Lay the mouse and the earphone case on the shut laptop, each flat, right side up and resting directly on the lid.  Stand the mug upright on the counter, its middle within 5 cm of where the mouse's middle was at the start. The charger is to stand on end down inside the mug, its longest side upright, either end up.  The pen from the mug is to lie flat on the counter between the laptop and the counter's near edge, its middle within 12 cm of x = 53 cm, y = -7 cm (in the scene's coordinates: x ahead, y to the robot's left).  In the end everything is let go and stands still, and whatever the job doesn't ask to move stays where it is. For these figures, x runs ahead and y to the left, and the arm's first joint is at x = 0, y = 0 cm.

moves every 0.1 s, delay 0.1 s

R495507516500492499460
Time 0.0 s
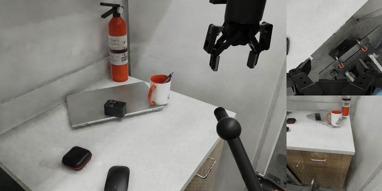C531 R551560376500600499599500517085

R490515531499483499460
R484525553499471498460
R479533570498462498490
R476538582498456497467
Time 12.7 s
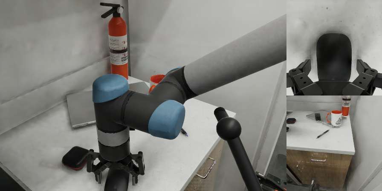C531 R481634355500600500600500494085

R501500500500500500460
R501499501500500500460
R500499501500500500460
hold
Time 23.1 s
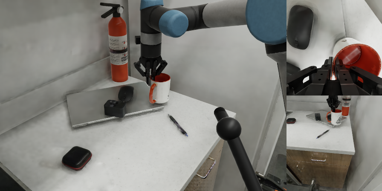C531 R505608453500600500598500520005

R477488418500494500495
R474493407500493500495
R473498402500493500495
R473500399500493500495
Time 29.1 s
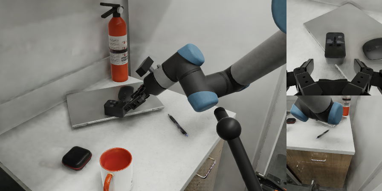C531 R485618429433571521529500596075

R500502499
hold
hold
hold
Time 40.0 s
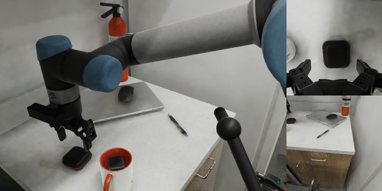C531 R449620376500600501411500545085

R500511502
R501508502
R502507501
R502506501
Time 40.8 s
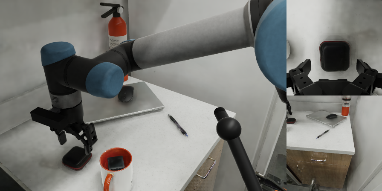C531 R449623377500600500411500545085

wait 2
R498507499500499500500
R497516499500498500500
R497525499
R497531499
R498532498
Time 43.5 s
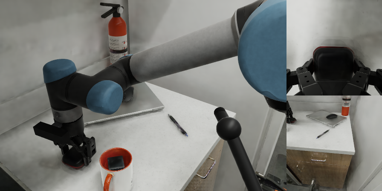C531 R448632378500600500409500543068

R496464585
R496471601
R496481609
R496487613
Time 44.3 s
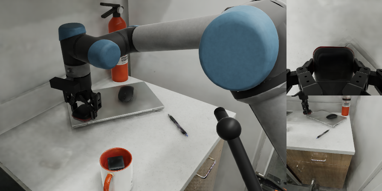C531 R447623424500600500409500542068

R500522558
R501523537
R501517521
R501511512
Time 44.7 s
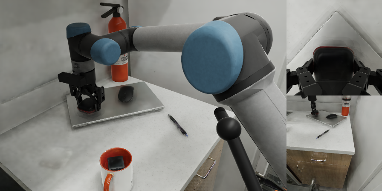C531 R448628436500600500409500542068

R501505508
R501502506
R501500505
R501499504
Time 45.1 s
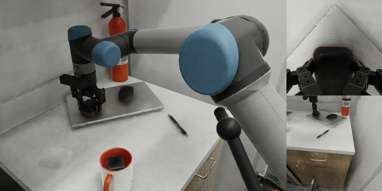C531 R448630438500600500409500542068

R500499503
hold
hold
hold
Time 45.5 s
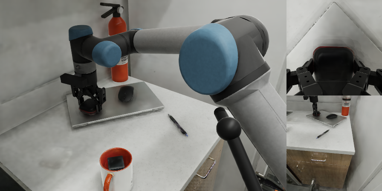C531 R448630438500600500410500543068

hold
R500500499500500500516
R500500499500500500516
R500500499500500500516
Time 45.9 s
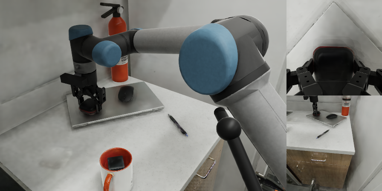C531 R448629439500600500410500543068

R500500499500500500516
R500486499500500500515
R500472499
R507455494
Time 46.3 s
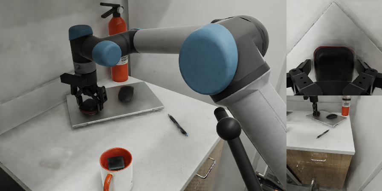C531 R448629438500600500410500543084

R514440489
R526438480
R536441473
R536453473
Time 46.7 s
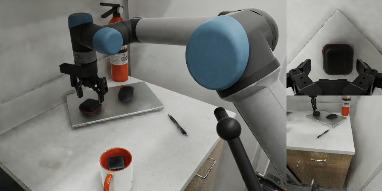C531 R451616435500600500410500543084

R533465475
R524477483
R515485489
R509491495
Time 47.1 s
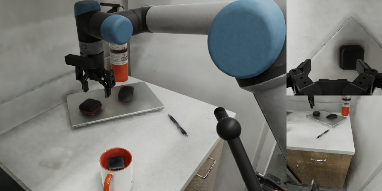C531 R458609429500600500410500543084

R505494498
R503496499
R502496500
R501497500
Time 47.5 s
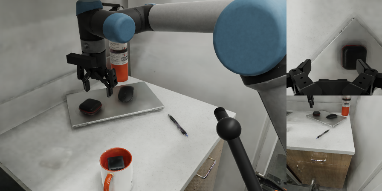C531 R459608429500600500410500543084

R501498500
hold
hold
hold
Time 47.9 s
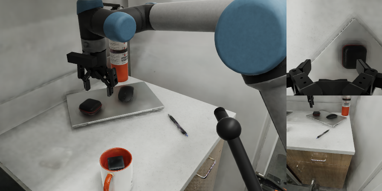C531 R460607429500600500410500543084

hold
hold
hold
hold
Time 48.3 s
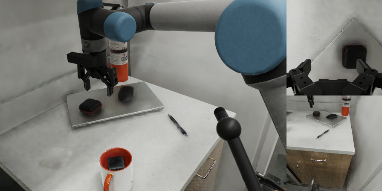C531 R460607429500600500410500543084

hold
hold
hold
hold
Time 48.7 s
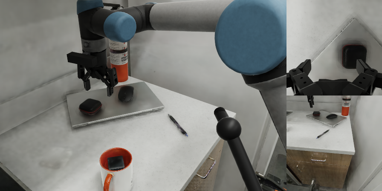C531 R460607429500600500410500543084

hold
hold
hold
hold
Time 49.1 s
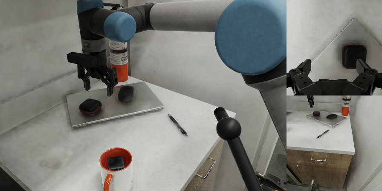C531 R460607429500600500410500543084

done
